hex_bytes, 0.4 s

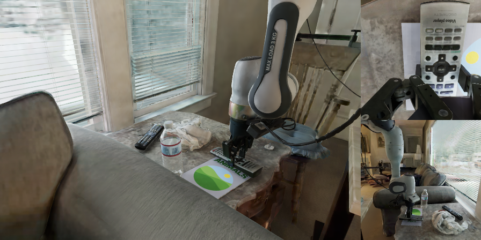R 196 455 671, 0 100 0, -78 0 -63, 51. Camera 491, 0 41 91, 100 -1 0

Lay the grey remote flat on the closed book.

7F97FE8C3800800800DFB
